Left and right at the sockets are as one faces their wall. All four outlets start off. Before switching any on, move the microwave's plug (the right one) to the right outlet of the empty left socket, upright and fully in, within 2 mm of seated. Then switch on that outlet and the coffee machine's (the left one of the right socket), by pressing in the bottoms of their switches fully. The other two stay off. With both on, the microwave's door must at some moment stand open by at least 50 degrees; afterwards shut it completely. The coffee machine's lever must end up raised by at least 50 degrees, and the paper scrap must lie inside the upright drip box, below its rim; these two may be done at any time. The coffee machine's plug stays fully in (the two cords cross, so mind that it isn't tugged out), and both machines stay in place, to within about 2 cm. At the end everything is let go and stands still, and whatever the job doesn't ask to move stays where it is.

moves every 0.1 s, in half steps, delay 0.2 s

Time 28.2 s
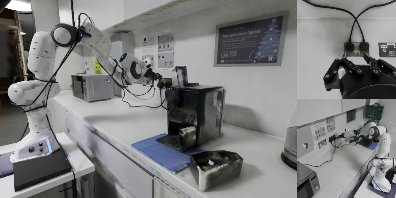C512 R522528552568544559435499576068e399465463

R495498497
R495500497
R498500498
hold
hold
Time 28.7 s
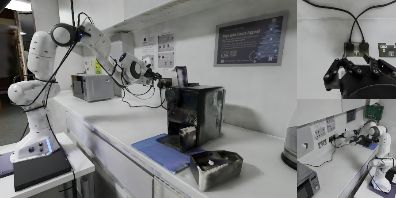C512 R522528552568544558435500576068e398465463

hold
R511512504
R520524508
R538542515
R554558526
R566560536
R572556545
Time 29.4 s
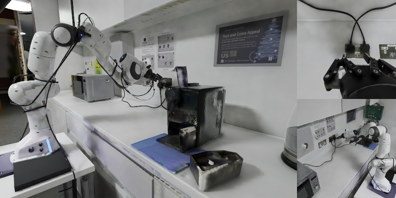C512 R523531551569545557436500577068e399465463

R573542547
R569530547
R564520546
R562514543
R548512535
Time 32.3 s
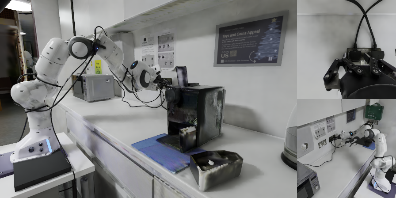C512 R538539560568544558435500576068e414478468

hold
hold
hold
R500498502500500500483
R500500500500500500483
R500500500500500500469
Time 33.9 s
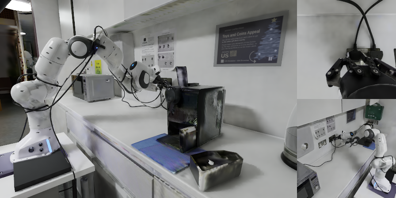C512 R536539559569542559435499576050e412476468

R455498468
R473498485
R485500495
R492500500
R494502499
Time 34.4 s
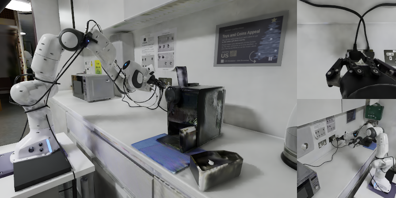C512 R527539551569544558436500577050e405470467

R496500501
R496498501
R496498503
R499498504
R499498504
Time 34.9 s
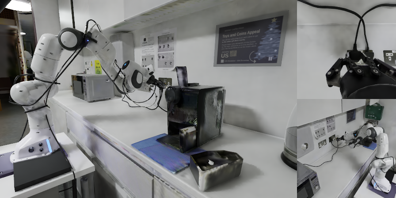C512 R526539550569544558436499577050e404469466

hold
hold
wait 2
R491500514
R479500527
R460500547
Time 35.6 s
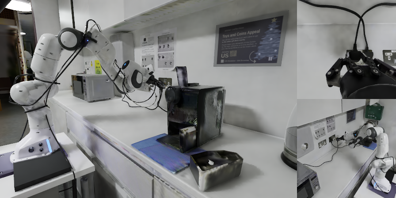C512 R526539551568544558436499577050e404469467

R449498561
R439498571
R433498573
R433498571502502502490
R432500569
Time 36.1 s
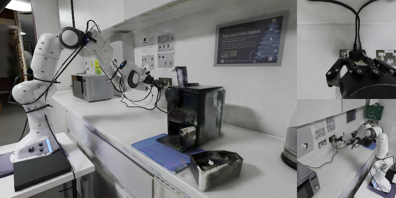C512 R519539560568544559435500576050e400467472

R434502568
R433504571
R431504575
R428504578
R430504577
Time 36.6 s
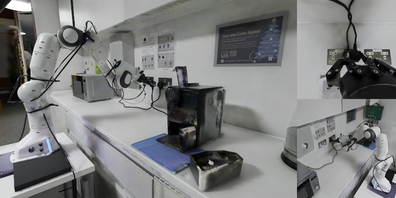C512 R509538572568544559435499576050e393465481

R432504579504500501490
R442504575
R451504571
R468504566
R486504560
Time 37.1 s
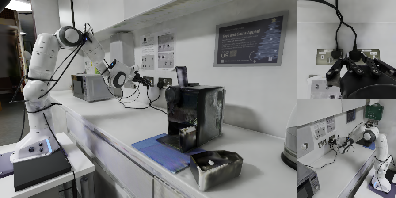C512 R499538583568544558435499576050e388464488

R501504557
R510506559
R507510556
R503512555
R496512552
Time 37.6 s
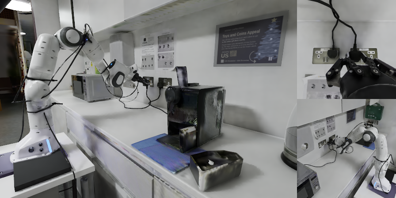C512 R498537587569543558436499577050e387464490

R493510548
R491510547
R491508545
R492508540
R496506529
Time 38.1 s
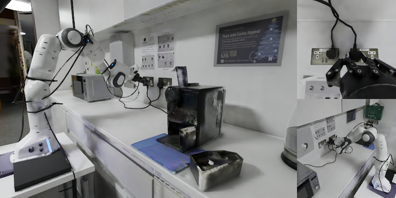C512 R499538589569543558436499577050e388465492

R499504516
R503502504
R505502493
R504500491
R500500492
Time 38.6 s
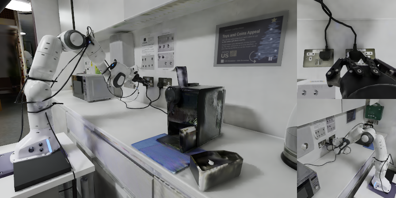C512 R498539595568543560435498576050e389467494

R499500494
R499500494
R499500494
R499500494
R497500495
R497500496
R495500497
R495500497
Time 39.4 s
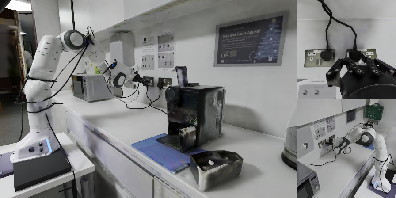C512 R499539594568543559435498576050e389467494

R500502500
R503504504
R507504507
R513502512
R518502517
R525500522
R527500525
R532502528
R527502525
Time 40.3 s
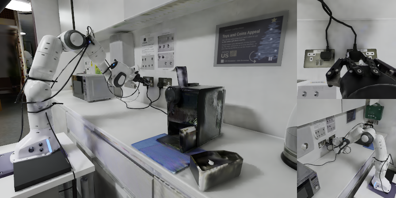C512 R500539594568544559435497576050e389467494

R523502522
R518502517
R515500515
R513500514
R511500512
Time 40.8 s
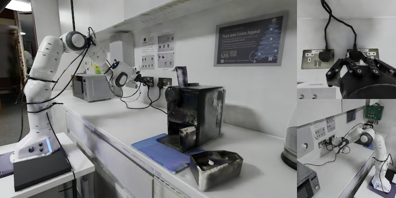C512 R502539596568544559435497576050e390468496

R508500511
R507500507
R505500503
hold
hold
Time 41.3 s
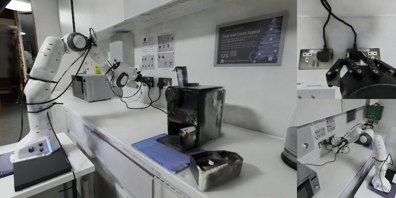C512 R503539598568544559435497576050e392470497

hold
R505500505
R512500510
R520500516
R527500521
R534500528
R539500533
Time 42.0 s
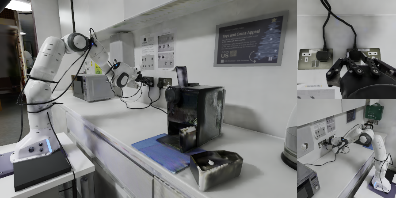C512 R504539598568543559435498576050e392470497

R544500538
R549500539
R500500500500500500490
hold
R500500498
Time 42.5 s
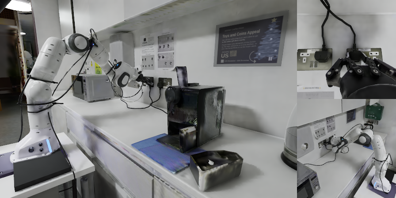C512 R505539599568544559435498576050e392471498

hold
R495500497
R493500493
R490500490
R487500488
R487500488
R487500488
R487500488
R487500488
R487500488
R487500488
R487500488
R487500488
R487500488
R487500488
R487500488
R487500488
R487500488
R485500489500500500514
R485500487500500500514
R485500487500500500525
R487500484500500500519
R493500475500502500520
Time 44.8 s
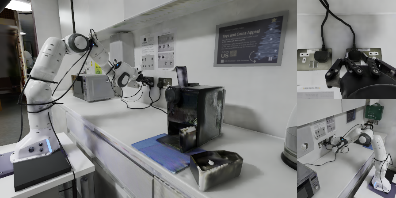C512 R504539600567544559435497576060e392471498

R498500470498502498511
R500496469498504498513
R502492471496506499500
R503490473496508499500
R502488477496510499500
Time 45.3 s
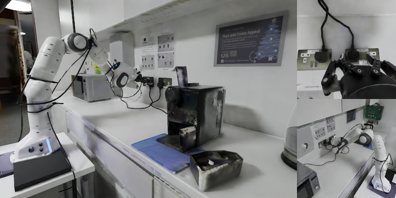C512 R503539599568544559435497576087e391470498

R498490482496510499500
R499490484496510499500
R499492486496508499500
R500494488493506497500
R500498492494504499500
